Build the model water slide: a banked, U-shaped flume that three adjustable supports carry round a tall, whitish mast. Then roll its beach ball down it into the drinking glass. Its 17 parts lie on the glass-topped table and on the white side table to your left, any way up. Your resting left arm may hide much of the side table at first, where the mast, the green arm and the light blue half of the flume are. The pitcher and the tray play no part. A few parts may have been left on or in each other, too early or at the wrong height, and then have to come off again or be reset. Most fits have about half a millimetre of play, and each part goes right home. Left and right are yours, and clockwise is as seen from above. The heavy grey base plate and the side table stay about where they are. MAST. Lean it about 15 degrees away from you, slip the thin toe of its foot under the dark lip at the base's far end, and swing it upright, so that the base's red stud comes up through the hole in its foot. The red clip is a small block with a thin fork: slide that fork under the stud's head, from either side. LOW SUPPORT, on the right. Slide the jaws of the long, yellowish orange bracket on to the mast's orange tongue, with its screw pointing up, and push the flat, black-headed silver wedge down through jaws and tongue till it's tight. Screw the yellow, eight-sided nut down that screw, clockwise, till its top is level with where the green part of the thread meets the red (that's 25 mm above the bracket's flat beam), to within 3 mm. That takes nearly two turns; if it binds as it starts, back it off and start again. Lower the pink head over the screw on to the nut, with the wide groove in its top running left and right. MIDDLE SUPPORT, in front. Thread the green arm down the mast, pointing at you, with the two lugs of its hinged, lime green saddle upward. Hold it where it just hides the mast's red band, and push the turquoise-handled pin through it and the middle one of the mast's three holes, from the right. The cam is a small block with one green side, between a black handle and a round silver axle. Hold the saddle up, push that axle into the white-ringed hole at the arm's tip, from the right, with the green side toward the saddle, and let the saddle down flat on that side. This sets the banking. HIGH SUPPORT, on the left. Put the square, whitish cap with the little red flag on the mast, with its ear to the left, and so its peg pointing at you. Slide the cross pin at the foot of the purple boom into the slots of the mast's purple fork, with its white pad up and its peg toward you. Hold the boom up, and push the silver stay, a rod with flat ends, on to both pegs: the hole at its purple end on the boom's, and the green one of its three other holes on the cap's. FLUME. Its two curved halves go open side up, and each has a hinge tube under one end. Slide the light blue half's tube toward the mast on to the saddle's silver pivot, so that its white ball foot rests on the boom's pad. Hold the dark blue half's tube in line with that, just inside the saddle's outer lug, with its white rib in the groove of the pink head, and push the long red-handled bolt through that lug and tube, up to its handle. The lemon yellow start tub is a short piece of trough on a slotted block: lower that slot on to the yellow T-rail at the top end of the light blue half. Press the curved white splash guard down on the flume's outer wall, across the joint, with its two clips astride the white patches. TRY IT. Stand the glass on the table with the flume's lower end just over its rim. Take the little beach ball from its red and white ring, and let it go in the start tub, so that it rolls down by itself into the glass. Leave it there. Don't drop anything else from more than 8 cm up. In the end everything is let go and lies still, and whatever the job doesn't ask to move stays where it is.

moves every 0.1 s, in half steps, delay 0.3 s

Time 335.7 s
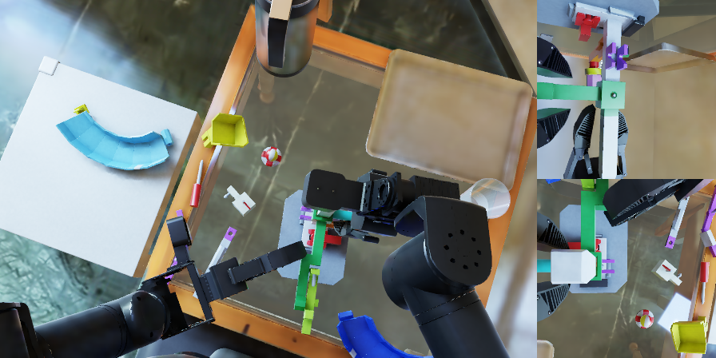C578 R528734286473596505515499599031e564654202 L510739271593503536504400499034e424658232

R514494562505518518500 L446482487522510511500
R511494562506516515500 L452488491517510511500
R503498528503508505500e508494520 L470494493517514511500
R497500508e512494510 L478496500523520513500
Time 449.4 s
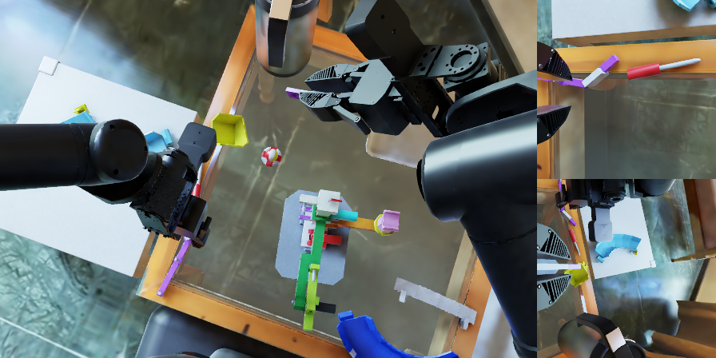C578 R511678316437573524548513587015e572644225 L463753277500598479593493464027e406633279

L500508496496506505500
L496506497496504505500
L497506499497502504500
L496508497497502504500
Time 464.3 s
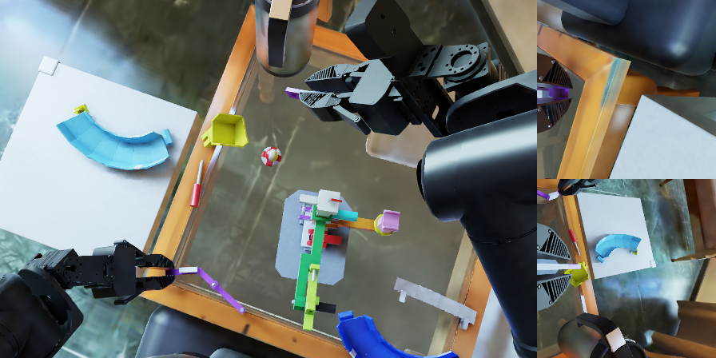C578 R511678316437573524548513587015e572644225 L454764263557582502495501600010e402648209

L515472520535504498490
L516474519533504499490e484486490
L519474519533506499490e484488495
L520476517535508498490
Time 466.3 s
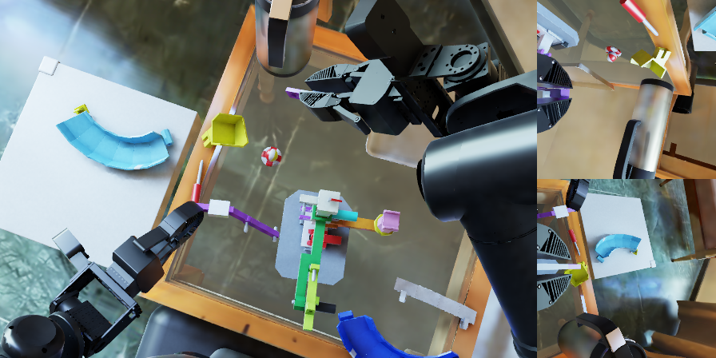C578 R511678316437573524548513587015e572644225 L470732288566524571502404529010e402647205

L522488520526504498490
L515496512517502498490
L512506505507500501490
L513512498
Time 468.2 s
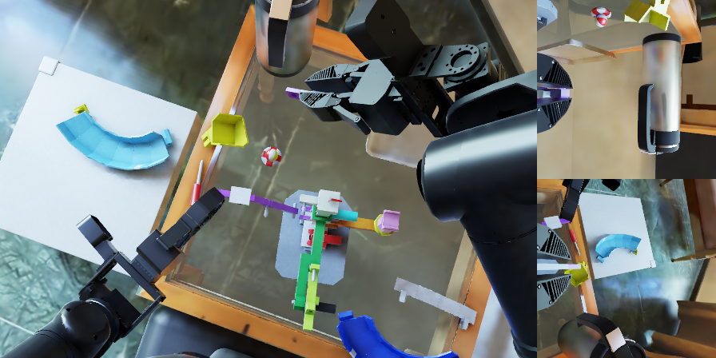C578 R511678316437573524548513587015e572644225 L478732293569501572502400499010e412654216

L510502497
L510502497e497502513
L511502499e497502515
L511502499
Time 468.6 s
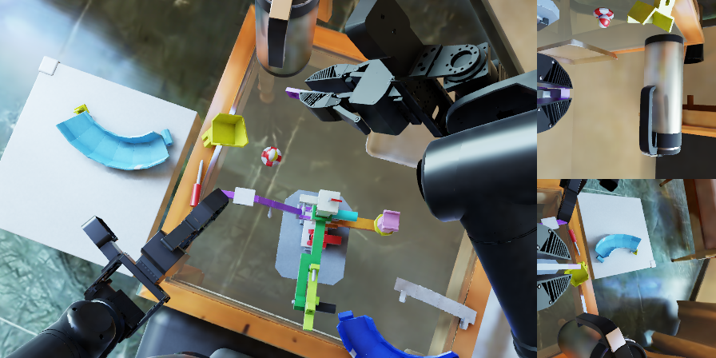C578 R511678316437573524548513587015e572644225 L480732292569501572502400500010e414655217

L508502498
L504502498
hold
hold
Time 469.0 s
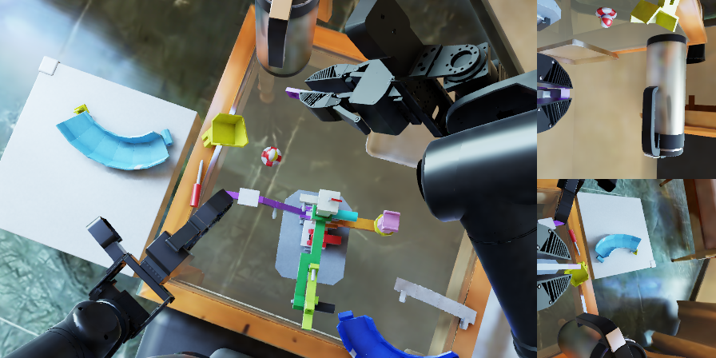C578 R511678316437573524548513587015e572644225 L482733292569501572502400499010e414655219

hold
L504502500
L506502499
L507502501
L507502501
L507502501
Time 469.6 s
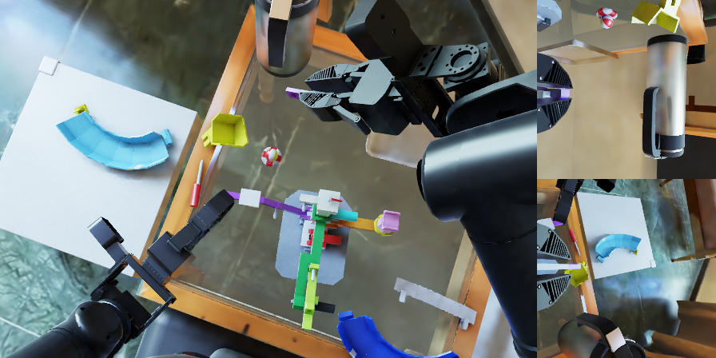C578 R511678316437573524548513587015e572644225 L482733292569501572501400500010e415655219

L505502502500502500490
Le492500511
hold
hold
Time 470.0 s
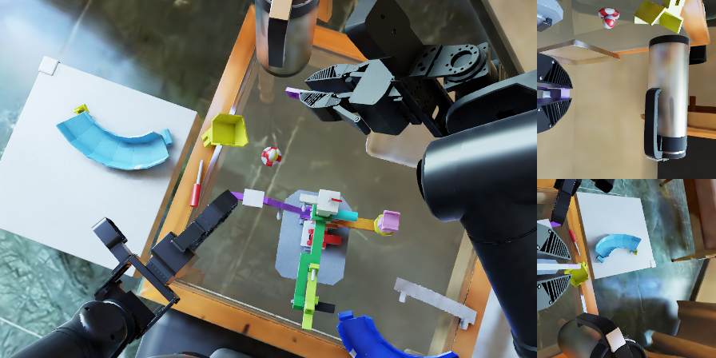C578 R511678316437573524548513587015e572644225 L484734292569501572501400500010e416656220

hold
hold
hold
L498498501
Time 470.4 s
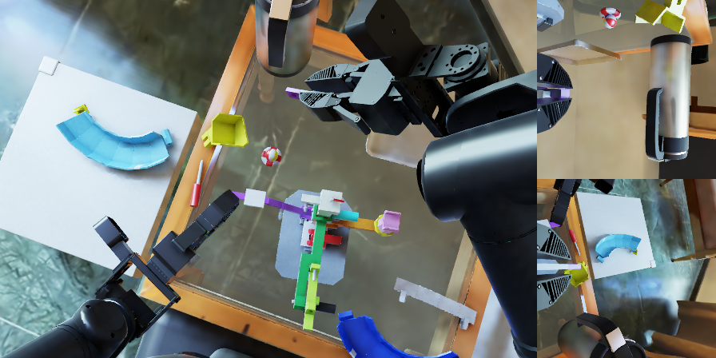C578 R511678316437573524548513587015e572644225 L484734292570501572501400500010e415656221

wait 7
R493502499500498500490e501500502
R474504498502494499490e502496508
R450508490504488498490e503490514
R428512478503482496490e505486522
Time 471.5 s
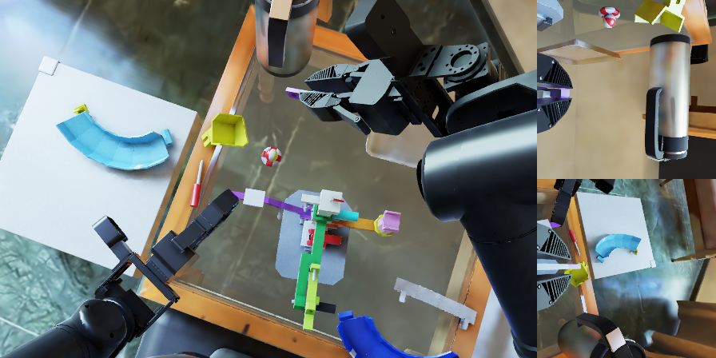C578 R511678316437573524548513587015e572644225 L484733292570501572501400500010e415655221

R417522466502478495490e507480528
R411534454503476492490e509476531
R416548437501476488490e512472532
R428562420498476487490e513468534
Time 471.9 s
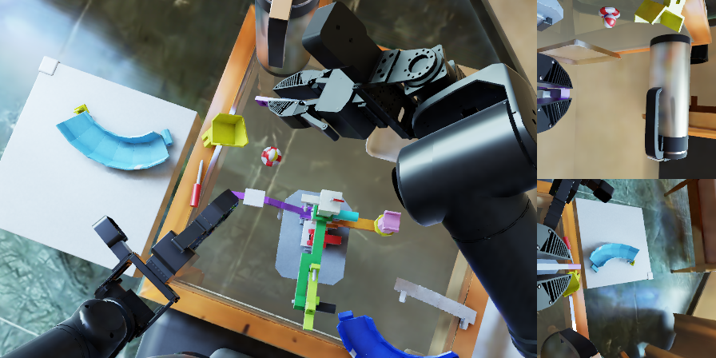C578 R499680313435574519539511591015e573642229 L484733292570501572501400500010e415655221

R446574408494478485490e516466535
R473586399492482480490e515464533
R499592397490486476490e515462533
R527596396489488474490e517460529
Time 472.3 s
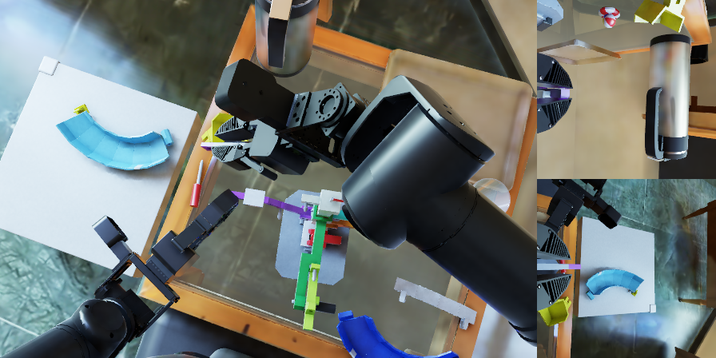C578 R481690299438578509524509597015e575636235 L484733292570501572501400500010e415655221

R553596401490492471490e519462524
R575592410490496471490e519464519
R585580420490498471490e518466518
R590566435493500472490e516468514
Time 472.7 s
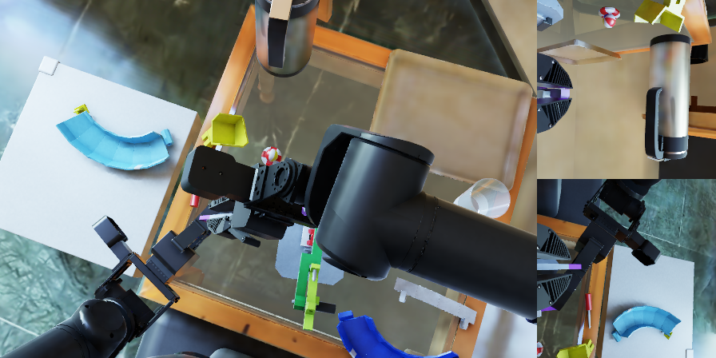C578 R481708278451587497517513598015e577628242 L484733292570501572501400500010e415655221

R581550447494502476490e513474511
R568536461495502482490e511480508
R543520478497500490490e508488503
R519508493e504494500
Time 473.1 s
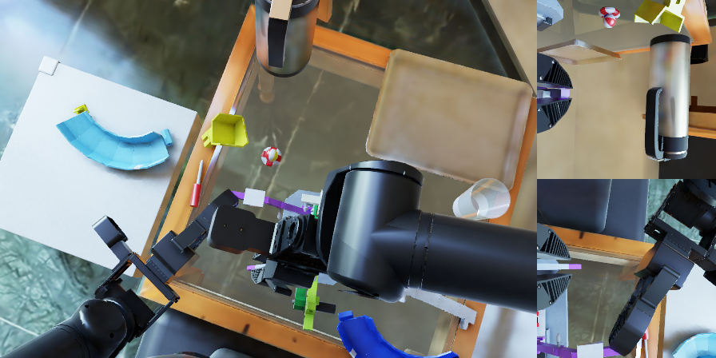C578 R497723262468594491520516597015e580622245 L484733292570501572501400500010e415655221

R504500498
hold
hold
hold
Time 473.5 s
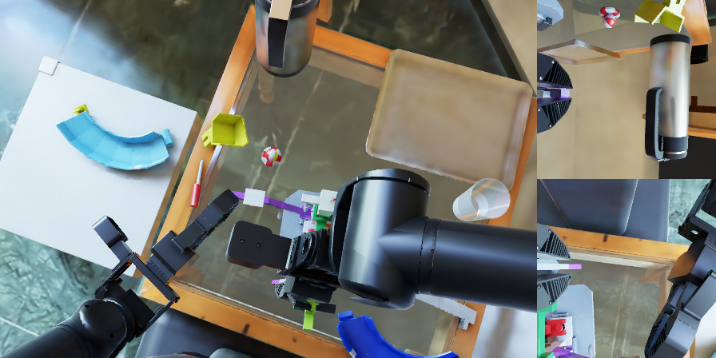C578 R504727258474596490521516596015e581620246 L484733292570501572501400500010e415655221

hold
R498508530506498490490
R494514559513496482490
R481508564514494484490
R486508557511494486490
R490510550510494488490
R492510540507496492490
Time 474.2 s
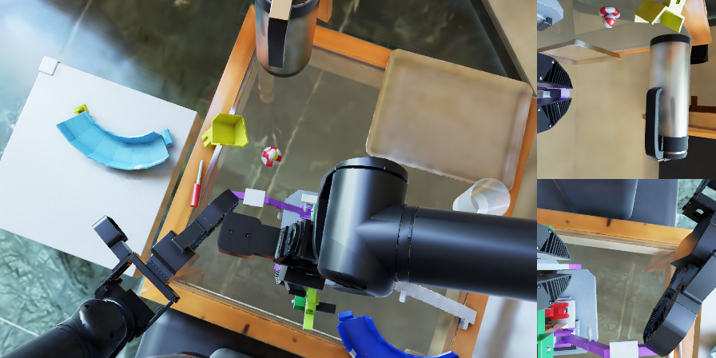C578 R504729265482598494520509597015e576620250 L484733292570501572501400500010e415655221

R495510530505498493490
R493506526505498493490e474514502
R494506519e483514498
R489508510
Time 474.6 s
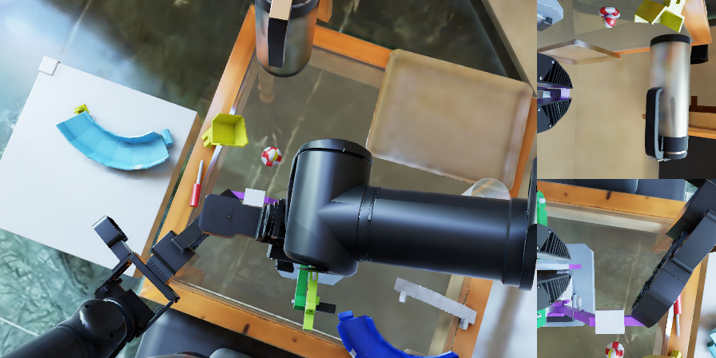C578 R503731274490600500518502598015e567621254 L484733292570501572501400500010e415655221

R493508513
R495506512
R495506512
R495506512
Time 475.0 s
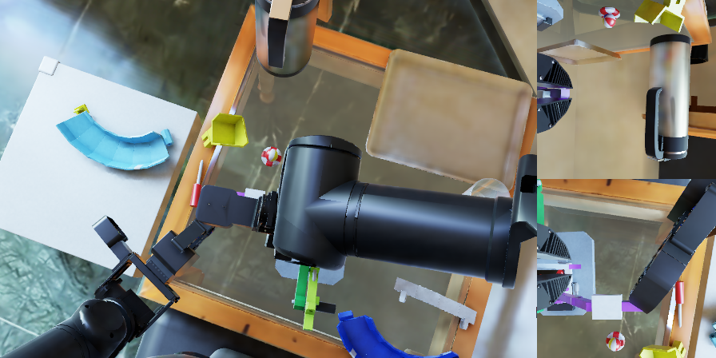C578 R503732278493600502518500598015e564622254 L484733292570501572501400500010e415655221

R494504505e493512495
R495500503e496512493
R494500496
hold
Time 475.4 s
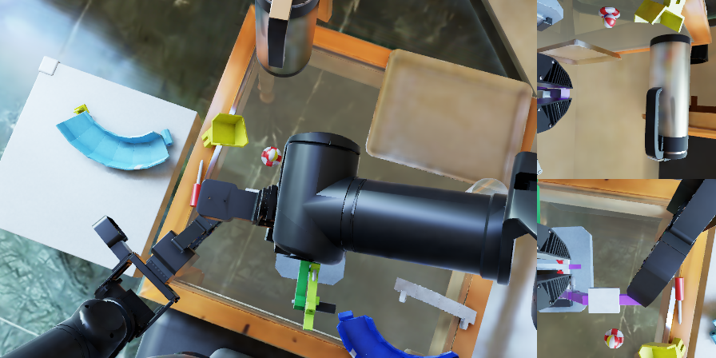C578 R503734281493600502518499598015e563622254 L484733292570501572501400500010e415655221

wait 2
R502500504501500497490
R503500510500500496490
R497498515
R493498517
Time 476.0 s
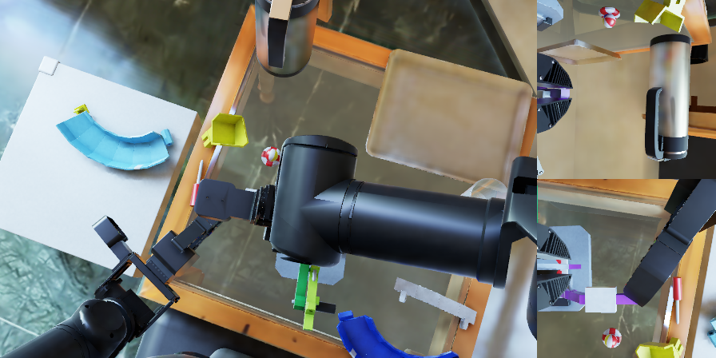C578 R503734281493600502517499598015e563623254 L484733292570501572501400500010e415655221

R496498513
R497498513
R498498519e494508496
R499498516e495510494
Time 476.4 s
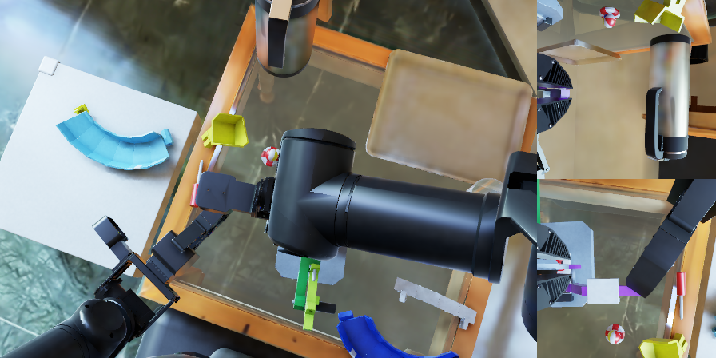C578 R503734283494600501518500598015e562623254 L484733292570501572501400500010e415655221

R498500505
hold
hold
hold
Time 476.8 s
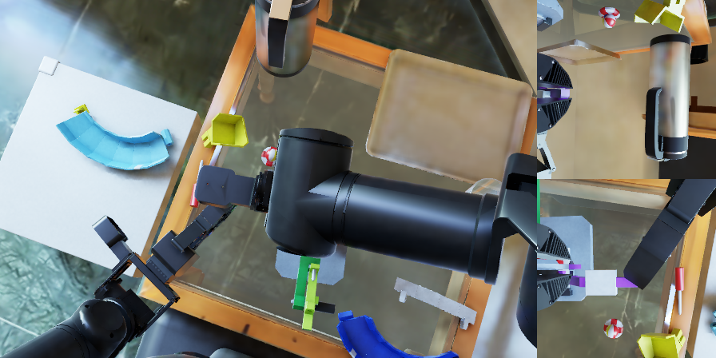C578 R503734285495600502517499599015e561624254 L484733292570501572501400500010e415655221

R500500504
R499500507
R500500509499500498490
R498500510
R498500510
R500500509
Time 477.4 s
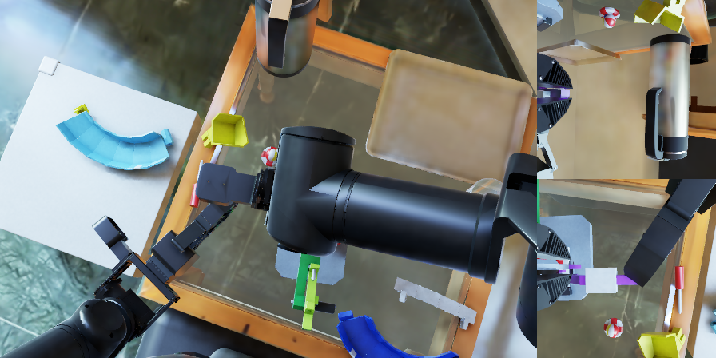C578 R503734286494600501518500598015e561624254 L484733292570501572501400500010e415655221

R498498505e497508495
R497498504e497510495
R497498504
hold
